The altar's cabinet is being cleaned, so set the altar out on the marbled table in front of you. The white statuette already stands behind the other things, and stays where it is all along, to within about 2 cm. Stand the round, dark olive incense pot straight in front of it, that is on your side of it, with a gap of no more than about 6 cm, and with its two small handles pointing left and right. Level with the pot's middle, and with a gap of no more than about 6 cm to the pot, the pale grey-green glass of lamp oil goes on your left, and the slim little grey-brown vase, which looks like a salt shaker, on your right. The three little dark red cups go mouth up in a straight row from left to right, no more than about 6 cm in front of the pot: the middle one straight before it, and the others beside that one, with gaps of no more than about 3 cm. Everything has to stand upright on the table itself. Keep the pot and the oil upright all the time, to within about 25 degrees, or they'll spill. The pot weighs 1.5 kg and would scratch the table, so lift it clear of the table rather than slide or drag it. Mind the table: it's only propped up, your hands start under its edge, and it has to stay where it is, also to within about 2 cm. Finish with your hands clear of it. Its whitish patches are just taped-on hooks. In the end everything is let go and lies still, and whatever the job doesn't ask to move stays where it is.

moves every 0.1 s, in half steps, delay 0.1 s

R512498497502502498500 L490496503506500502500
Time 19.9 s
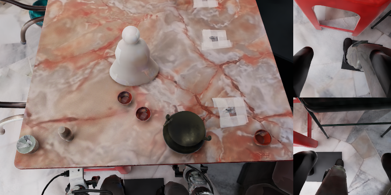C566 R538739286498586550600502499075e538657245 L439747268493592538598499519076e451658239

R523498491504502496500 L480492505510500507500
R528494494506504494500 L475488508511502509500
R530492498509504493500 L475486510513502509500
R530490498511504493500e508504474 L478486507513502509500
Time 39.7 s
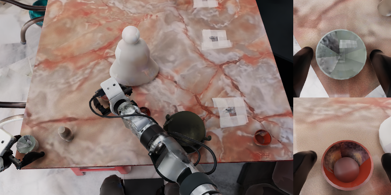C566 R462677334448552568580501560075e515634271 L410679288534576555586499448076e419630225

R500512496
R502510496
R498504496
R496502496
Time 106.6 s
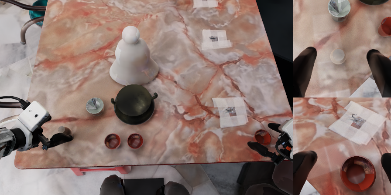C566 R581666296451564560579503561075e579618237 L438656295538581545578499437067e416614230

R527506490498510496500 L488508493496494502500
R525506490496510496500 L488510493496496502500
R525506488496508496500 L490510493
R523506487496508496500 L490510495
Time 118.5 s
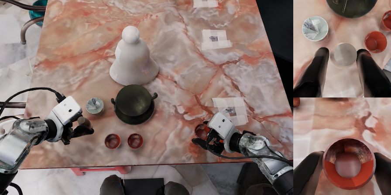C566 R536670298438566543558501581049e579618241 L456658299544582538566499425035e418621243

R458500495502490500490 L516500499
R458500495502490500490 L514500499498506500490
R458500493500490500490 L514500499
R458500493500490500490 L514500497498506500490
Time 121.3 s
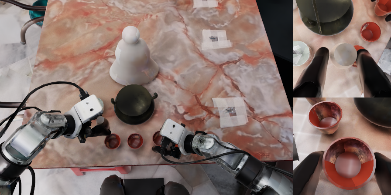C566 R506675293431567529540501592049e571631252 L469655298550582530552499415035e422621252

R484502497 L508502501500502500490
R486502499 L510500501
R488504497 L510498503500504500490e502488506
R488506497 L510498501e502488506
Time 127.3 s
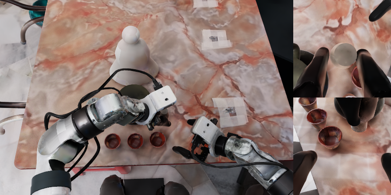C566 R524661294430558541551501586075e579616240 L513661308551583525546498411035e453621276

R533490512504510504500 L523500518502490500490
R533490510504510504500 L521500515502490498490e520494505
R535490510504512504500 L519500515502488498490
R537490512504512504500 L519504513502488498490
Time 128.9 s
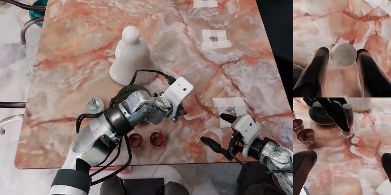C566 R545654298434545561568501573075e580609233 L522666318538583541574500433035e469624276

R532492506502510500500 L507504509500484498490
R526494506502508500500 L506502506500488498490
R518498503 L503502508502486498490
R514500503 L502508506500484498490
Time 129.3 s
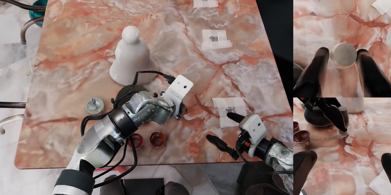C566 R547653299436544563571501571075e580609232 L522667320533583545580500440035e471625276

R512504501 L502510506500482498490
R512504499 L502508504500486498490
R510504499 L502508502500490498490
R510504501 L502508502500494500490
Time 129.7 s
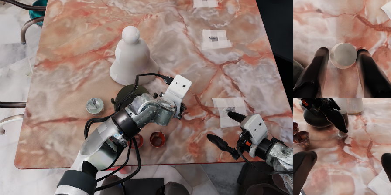C566 R548653299436544563571502570075e580609232 L522669321529583547586499449035e473626275

R508502503 L502506500500494500490
R506502500 L500506500
R502504498 L504504500502496498490
L504506498
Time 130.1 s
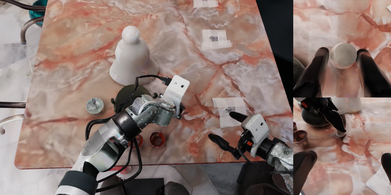C566 R549653299437544564572501570075e580608232 L521671321527584548588499452035e473627274

L504506500
L508506499
L508506499
L506508498
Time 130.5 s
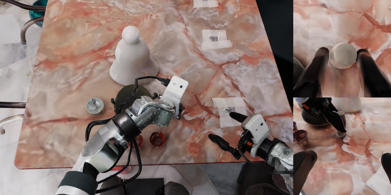C566 R549653299437544564572501570075e580608232 L521672322526584548589499454035e473628274

L506508496
L506508498
L506506496
L504506496
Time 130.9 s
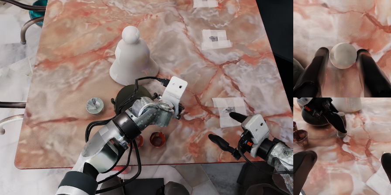C566 R549653299437544564572501570075e580608232 L521673322527583549589498454035e473628274

L504506494
L504506494
L502506494
L502506494
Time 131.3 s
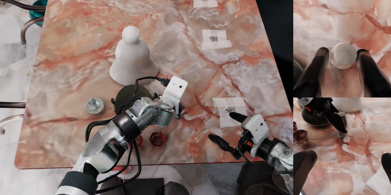C566 R549653299437544564572501570075e580608232 L521673322527583549589499454035e473628274

L502506494
L502506494
L500504494
L500504494
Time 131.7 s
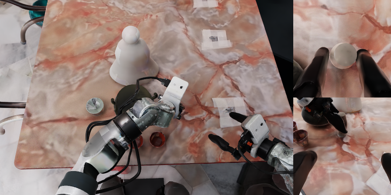C566 R549653299437544564572501570075e580608232 L521673322527582550589500453035e473628274

L500504494
L500504496
hold
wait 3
L500502498498500500515
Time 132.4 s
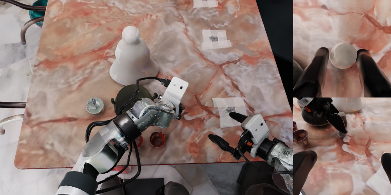C566 R549653299437544564572501570075e580608232 L521673322527582550589500453035e473629274

L500502498498500500515
L500500500500500500511
L503488510
L503486508
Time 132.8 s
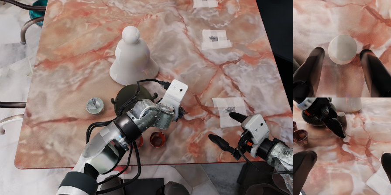C566 R549653299437544564572501570075e580608232 L521675321526584548588500453047e473629274

L501490508
L504490504
L502494504
L498486500
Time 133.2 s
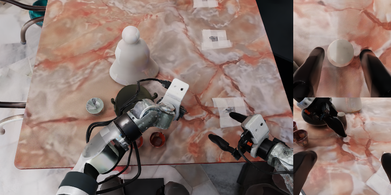C566 R549653299437544564572501570075e580608232 L521674321527583549588500452047e473629274

L496476496
L499470490
L497468490
L497468490
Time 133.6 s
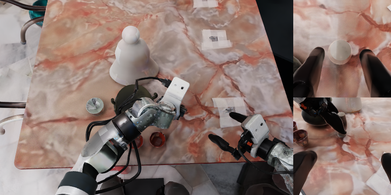C566 R549653299437544564572501570075e580608232 L521669320527583549588500453047e472628274

L497466488
L497466488
L497470490
L499470490502502498500
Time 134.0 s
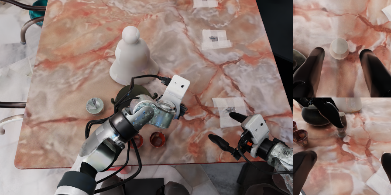C566 R549653299437544564572501570075e580608232 L520664319527583549588500452047e471628275

L501468488506506494500
L503466486509508493500
L503480488506506496500e501518492
L499486484513508491500e491538485
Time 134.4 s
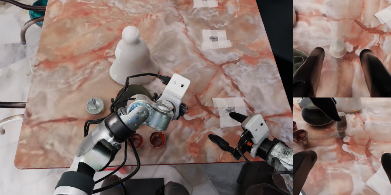C566 R549653299437544564572501570075e580608232 L521658317531580551586499450047e469630274

L489486483521510487500
L489484489521508491500
L489484487519508491500
L481492485517508491500
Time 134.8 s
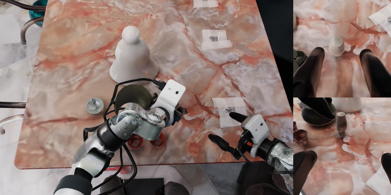C566 R549653299437544564572501570075e580608232 L519657314539572557584498445047e465636271

L475494480519510489500
L481492481517510491500
L481494481512508493500
L477496484510506495500
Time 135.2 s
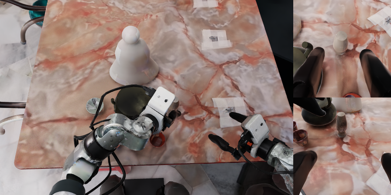C566 R549653299437544564572501570075e580608232 L514656312545564562582499442047e458641268

L473496486508506495500
L471496490508506495500
L471498488508506495500
L471498488506504494500
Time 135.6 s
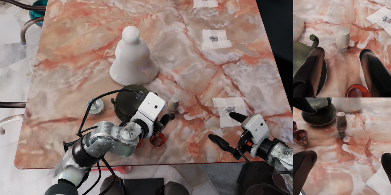C566 R549653299437544564572501570075e580608232 L509655310549560564579499439047e451643265

L473496488507504492500
L473496490504502494500
L468496492504502496500
L468496492504502496500
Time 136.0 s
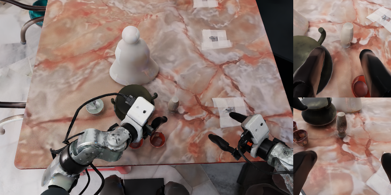C566 R549653299437544564572501570075e580608232 L504655308552556564578499437047e445644261

L466498492
L468496492502502496500
L468496492
L466498492502502496500
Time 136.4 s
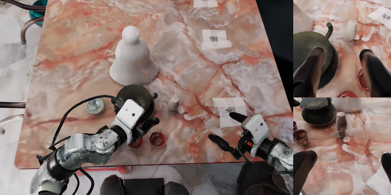C566 R549653299437544564572501570075e580608232 L498654307554554564577499436047e439644257

L474500492
L472498494
L470496494
L464498494
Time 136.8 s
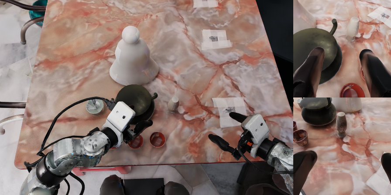C566 R549653299437544564572501570075e580608232 L494653305555553565576499435047e435643254

L467496490498500500500
L467496490
L467498490498502498500
L467498490
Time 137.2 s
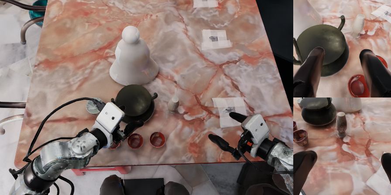C566 R549653299437544564572501570075e580608232 L488652304556553564576499435047e430641250

L474498494
L472496498
L468496496498500502500
L460496497
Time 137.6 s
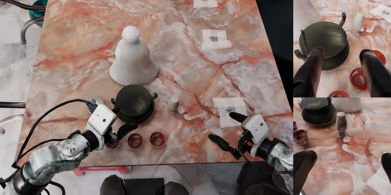C566 R549653299437544564572501570075e580608232 L484651303557553563575499434047e427639246

L462496496
L462498496496498502500
L464494500
L472496500
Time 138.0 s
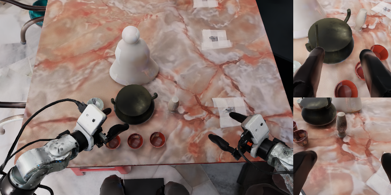C566 R549653299437544564572501570075e580608232 L478650302557554562574499433047e423636243

L474500498
L472500498496496502500
L468498500496496504500
L470500500496496502500
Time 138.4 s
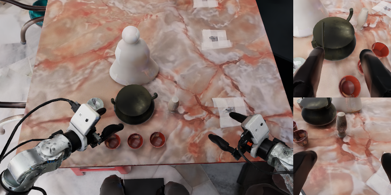C566 R549653299437544564572501570075e580608232 L475648301556554562574500433047e422634241

L472504498496496502500
L474502500
L476498502
L476500502496496502500
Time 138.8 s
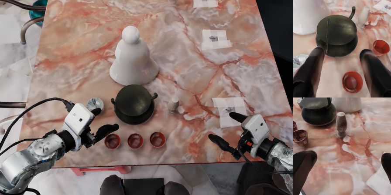C566 R549653299437544564572501570075e580608232 L472648300557555561574499433047e420632239

L478502501496496502500
L478504501496496502500
L480504501
L478502503496496502500
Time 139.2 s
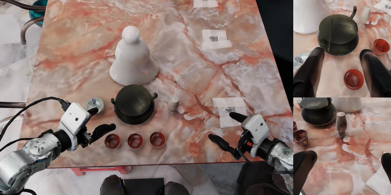C566 R549653299437544564572501570075e580608232 L471647300557556561574498432047e420631238

L478502503498494504500
L478502501498494504500
L480504499496496502500
L480504499
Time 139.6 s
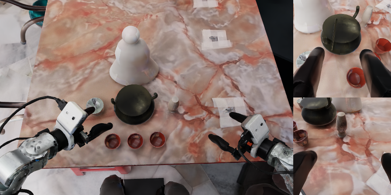C566 R549653299437544564572501570075e580608232 L469646300556556561574499433047e419630237

L480504499496496502500
L478504501496496504500
L478502501496496504500
L480504501496496502500
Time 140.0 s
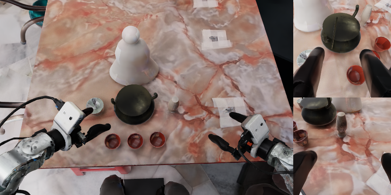C566 R549653299437544564572501570075e580608232 L468646300556557560574498433047e419629237

L484504503
L486506503
L486506503498494502500
L488504503
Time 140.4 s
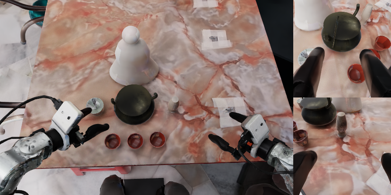C566 R549653299437544564572501570075e580608232 L467646300556557560574498433047e419628236

L488504501
L492504501
L494504500
L496504500
hold
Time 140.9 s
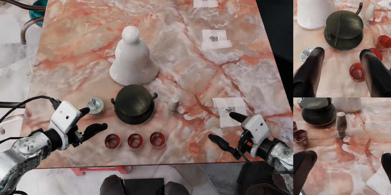C566 R549653299437544564572501570075e580608232 L466647300555558560575498434047e418628236

hold
hold
hold
hold
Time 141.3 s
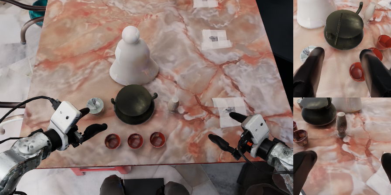C566 R549653299437544564572501570075e580608232 L466647300555558560575498434047e418628236

hold
hold
hold
hold
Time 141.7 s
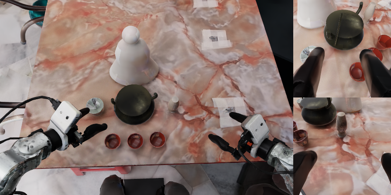C566 R549653299437544564572501570075e580608232 L466647300555558560575498434047e418628236

hold
hold
hold
hold
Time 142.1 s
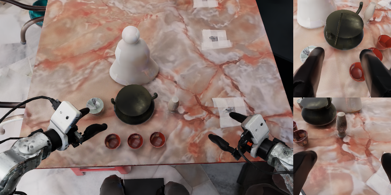C566 R549653299437544564572501570075e580608232 L466647300555558560575498434047e418628236

done
